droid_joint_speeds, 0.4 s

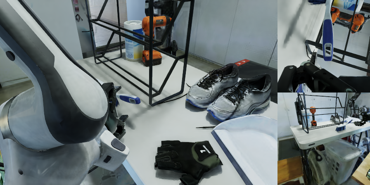R joints -34 5 -26 -148 87 97 -77, 420 -219 119, 86 48 -18, 4 29 96, 89. Camera 150 -590 437, 57 63 -53, 73 -68 -3

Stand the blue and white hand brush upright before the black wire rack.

[0.00, -0.04, 0.00, 0.00, -0.01, 0.02, 0.03, 0.00]
